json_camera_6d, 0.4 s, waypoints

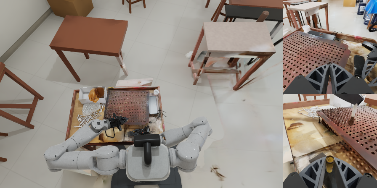R -58 312 1327, -77 -16 62, 48 -78 40, 11. L -113 202 1292, 79 -12 60, 43 80 -41, 6. Camera 1379, -2 -46 -89
{"right": {"position": [-0.058, 0.312, 1.327], "rotation": [-0.422, -0.606, -0.675, 0.485, -0.779, 0.397], "gripper": 0.011}, "left": {"position": [-0.113, 0.202, 1.292], "rotation": [0.433, -0.586, -0.685, 0.432, 0.802, -0.413], "gripper": 0.006}}

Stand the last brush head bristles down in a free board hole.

{"right": {"position": [-0.058, 0.312, 1.327], "rotation": [-0.422, -0.606, -0.674, 0.485, -0.780, 0.396], "gripper": 0.000}, "left": {"position": [-0.126, 0.180, 1.325], "rotation": [0.432, -0.578, -0.693, 0.434, 0.806, -0.402], "gripper": 0.000}}
